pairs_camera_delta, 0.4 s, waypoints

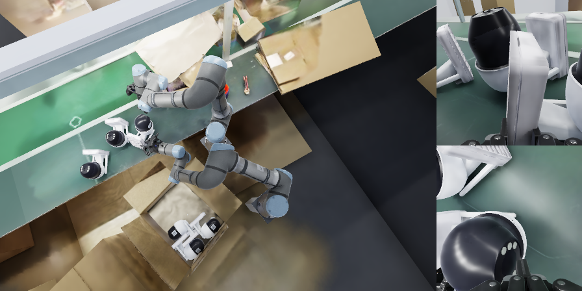R -479 -224 1377, -15 62 77, 31 -71 63, 1. L -508 -8 1399, -89 -15 43, 33 -87 37, 25. Camera 1419, 0 -26 -96

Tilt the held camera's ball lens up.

R: position x=-6 y=+14 z=-9 rotation rx=+4.0 ry=+1.6 rz=+0.1 grip=-1 | L: position x=+0 y=+0 z=+1 rotation rx=+0.0 ry=+0.1 rz=+0.0 grip=-25
